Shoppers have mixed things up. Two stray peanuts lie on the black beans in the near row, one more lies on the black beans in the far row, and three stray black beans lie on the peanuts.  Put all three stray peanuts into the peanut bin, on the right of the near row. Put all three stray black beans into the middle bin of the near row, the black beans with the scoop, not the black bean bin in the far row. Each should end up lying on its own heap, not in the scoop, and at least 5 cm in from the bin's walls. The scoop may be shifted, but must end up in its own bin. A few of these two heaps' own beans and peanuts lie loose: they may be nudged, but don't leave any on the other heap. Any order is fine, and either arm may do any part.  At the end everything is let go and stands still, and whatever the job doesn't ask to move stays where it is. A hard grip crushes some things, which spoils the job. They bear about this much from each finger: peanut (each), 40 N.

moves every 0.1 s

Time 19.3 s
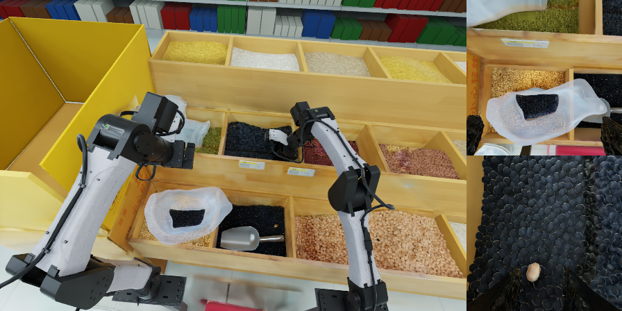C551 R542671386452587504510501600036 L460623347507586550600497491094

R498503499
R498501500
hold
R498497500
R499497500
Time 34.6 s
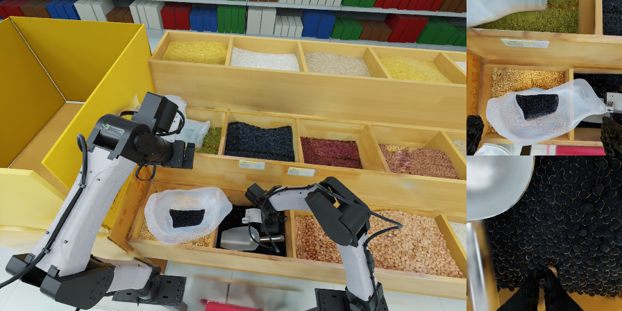C551 R540724339515599509508490599007 L460623347507586550600497491094

R493522517505498501500
R496514515504499500500
R498510513503499500500
R499505512503499500500
R498502511503499500500
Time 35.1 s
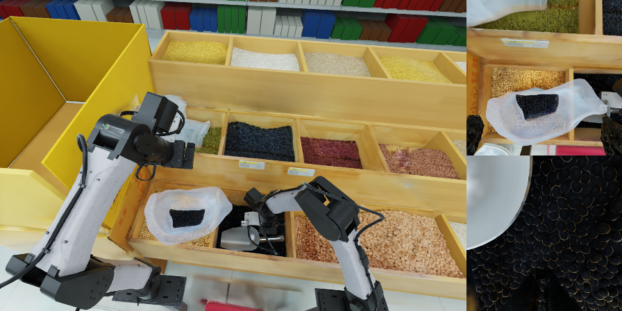C551 R540731339515598509508490599007 L460623347507586550600497491094

R498500511503499500500
R499499510503499499500
R499498510503499500500
R498497511503499500500
R498497511
R498497510
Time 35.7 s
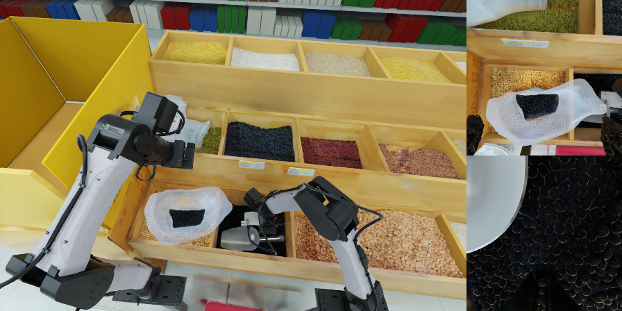C551 R540731340515598510508489599007 L460623347507586550600497491094

R498498509
R499498506
R500499504
R501500502
hold
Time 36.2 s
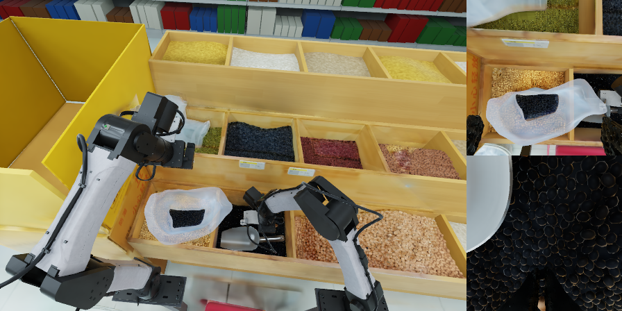C551 R539731341515598512506487599007 L460623347507586550600497491094

hold
hold
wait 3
R501500499499500499525
R502499498499500499525
R506495497500501496515
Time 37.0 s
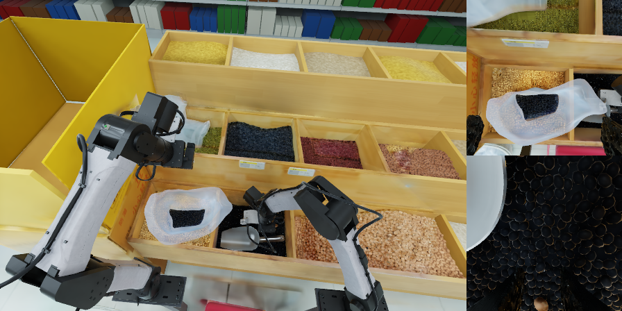C551 R540731342515598512506487599031 L460623347507586550600497491094

R512490496500501494500
R518480497503502489500
R523471496505503486500
R523474495505503488500
R521477496505503493500
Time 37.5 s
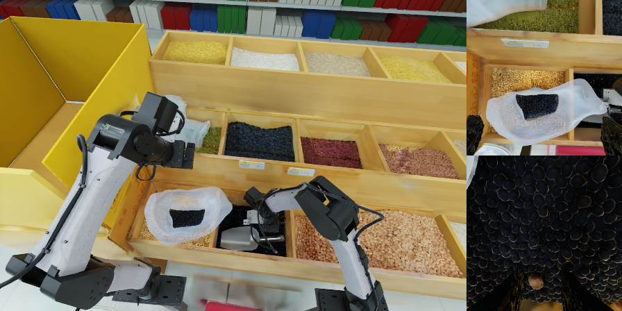C551 R545728343526595515505483598031 L460623347507586550600497491094

R516485495503503497500
R513494492501502499500
R508499495
R507501497
R506501498
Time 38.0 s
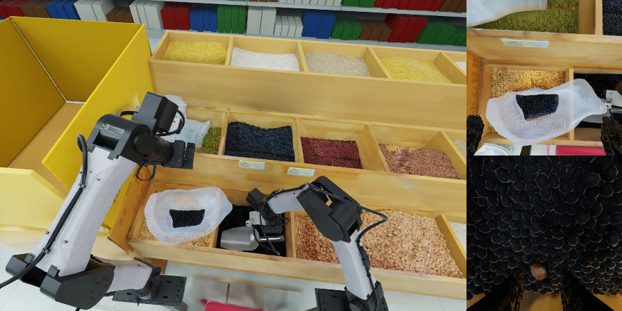C551 R548728342528595516506482598031 L460623347507586550600497491094

R506503497500502500500
R506503496
R506504495
R506504494
R507505493
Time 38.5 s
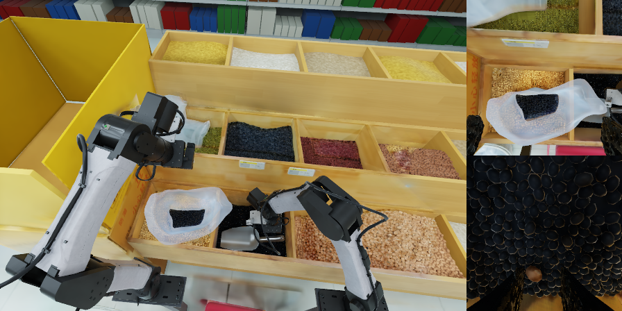C551 R548729343527595517507480598031 L460623347507586550600497491094

R507505493
R508505492498501498500
R508505491498501498500
R508504491498501498500
R507503491498501498500
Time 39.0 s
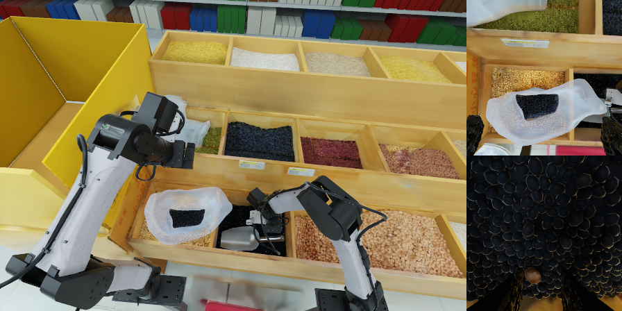C551 R548729343527595517507480598031 L460623347507586550600497491094

R507503491498501498500
R506503493
R505502495
R503501497
R502500498
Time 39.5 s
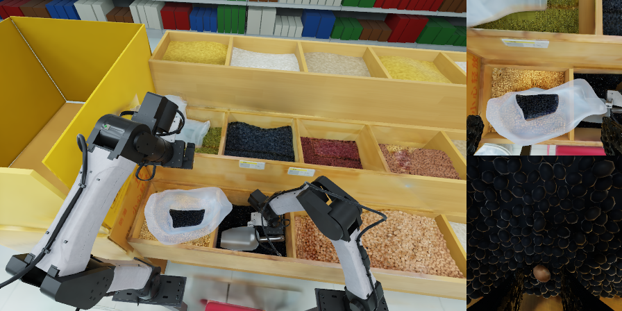C551 R550730341528595516507482598031 L460623347507586550600497491094

hold
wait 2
R501499500
R503498501
R503499501
R503500501
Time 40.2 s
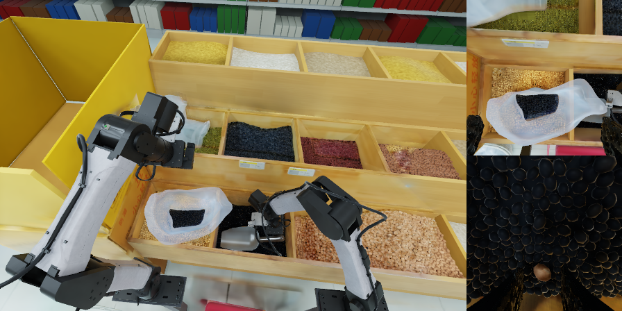C551 R550730341528595515508482598031 L460623347507586550600497491094

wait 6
R501501501
R501502501
R500502501500499500495
R500502501500499500495
R501502501500499500492
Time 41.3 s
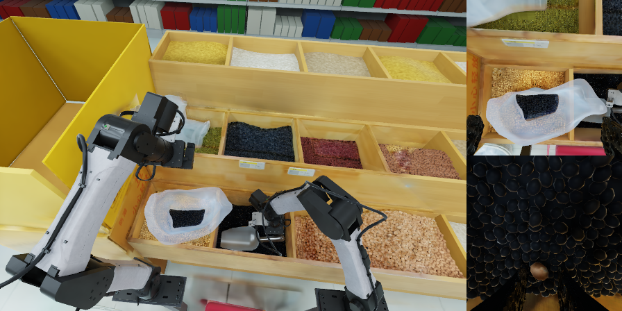C551 R551730342529594516508481598025 L460623347507586550600497491094

R500503500499499500492
R500503499499499500492
R500503497498499500492
R500503496498499500492
R500503495497499500494
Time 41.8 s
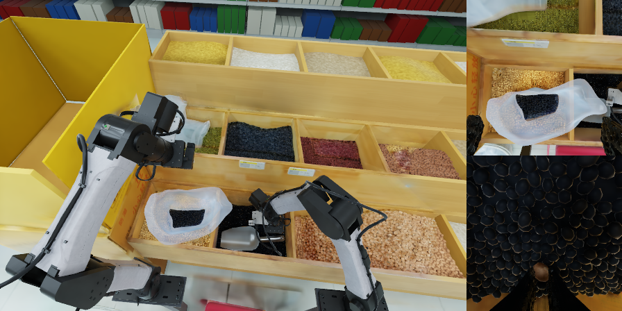C551 R551730343529594518507479597012 L460623347507586550600497491094

R501503494497499500500
R500503494497500500500
R500503495
R500503495
R504498490495501498500
R507493485493501497500
R510477478490502495500
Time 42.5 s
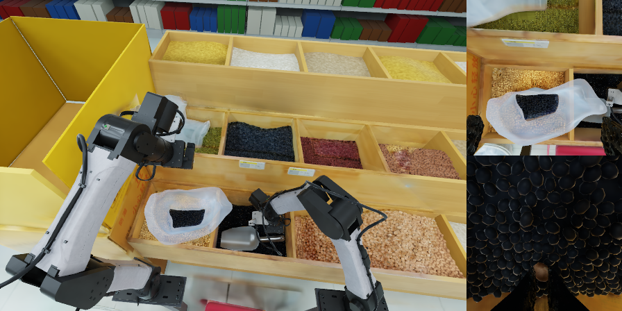C551 R551730341530594516507482598011 L460623347507586550600497491094

R512461471488503493500
R508435477491503495500
R500411490498504499500
R495404504505503504500
R498409509508501507500
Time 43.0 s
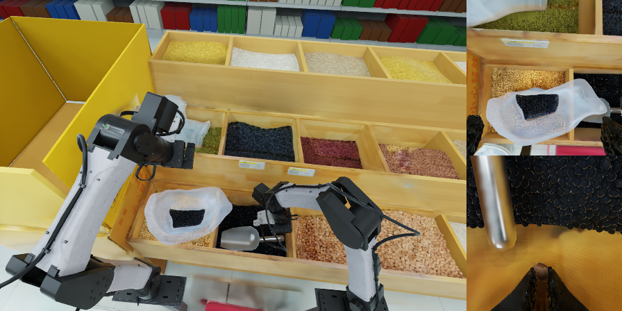C551 R555711333534594502508495600011 L460623347507586550600497491094

R513432508508499507500
R524450508508497507500
R547470509507497506500
R563484507506496504500
R570495511507496504500
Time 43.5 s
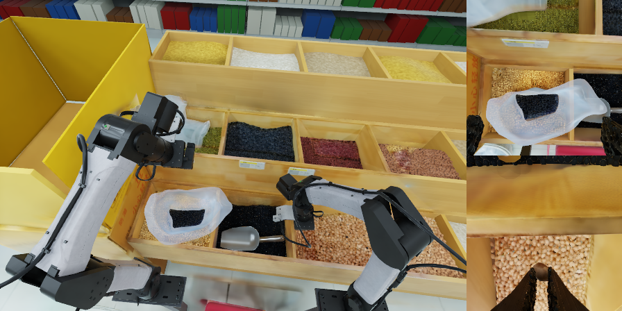C551 R573701329529596499511498599011 L460623347507586550600497491094

R570499519510495504500
R570503524512494503500
R572506527513494501500
R573508527513495500500
R576508528512496498500
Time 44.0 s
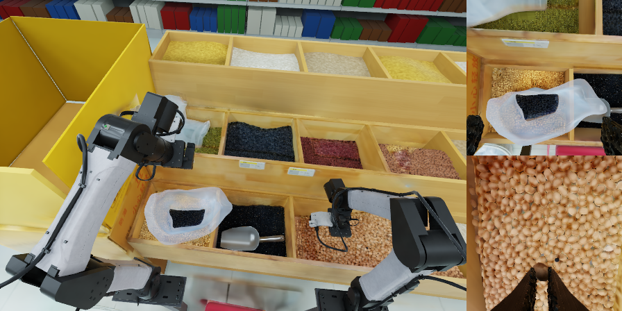C551 R605708326525597494517502599011 L460623347507586550600497491094

R570508526511498497500
R564510522509499496500
R549509517507499496500
R540507516507500496500
R530503517508500496500
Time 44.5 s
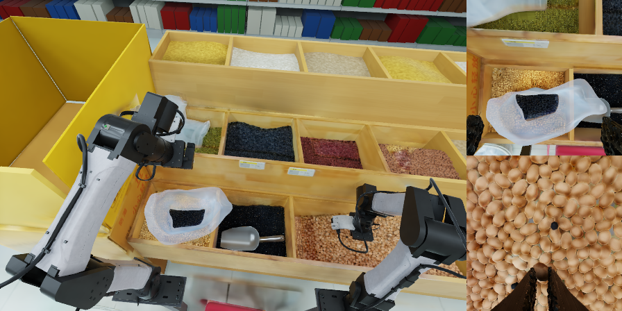C551 R624716325523597492522503598011 L460623347507586550600497491094

R526500518508501495500
R520498518508501495500
R517497517507501495500
R514494518507501495500
R513491519508500495500
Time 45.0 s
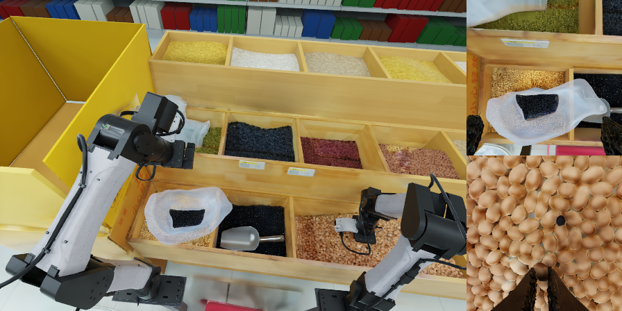C551 R627719323522597490524505597011 L460623347507586550600497491094

R512489520509500495500
R512489521509500494500
R512489520508500494500
R512489520508500494500
R511489518508500495500
